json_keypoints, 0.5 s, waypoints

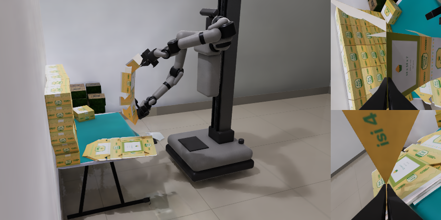R 517 -14 114, 45 89 -1, 76 -39 -53, 1. L 518 65 467, 50 -64 -58, -55 28 -79, 1. Base. Camera 1041 1727 824, -35 -87 -34, -93 38 0
{"right": {"points": [463.2, -120.9, 115.2, 509.5, -9.8, 119.6, 525.4, -17.9, 108.5]}, "left": {"points": [457.8, 141.8, 536.8, 512.1, 67.7, 458.9, 523.7, 61.8, 475.4]}, "base": [0.0, 0.0, 0.000]}

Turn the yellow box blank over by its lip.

{"right": {"points": [467.8, -123.7, 111.5, 513.8, -12.4, 112.2, 531.3, -21.4, 108.6]}, "left": {"points": [457.8, 141.9, 536.5, 512.2, 67.6, 459.0, 523.3, 62.0, 474.7]}}
